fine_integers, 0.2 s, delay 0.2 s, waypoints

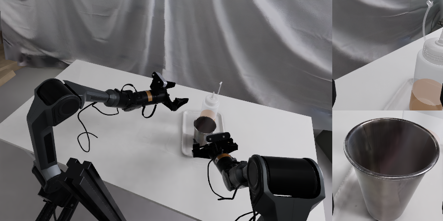R 345 -134 103, 76 47 -45, 53 -85 1, 98. L 470 33 187, 74 -63 -24, -65 -76 -2, 99. Camera -108 -143 748, 62 25 -75, 37 -93 0
34475,-13382,10302,-23540,-6851,-14608,9772,46961,3338,18699,20539,-7740,16207,9856

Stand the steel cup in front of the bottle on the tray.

32617,-14232,14807,-23506,-6951,-14508,9872,46952,3318,18707,20471,-7897,16106,9924
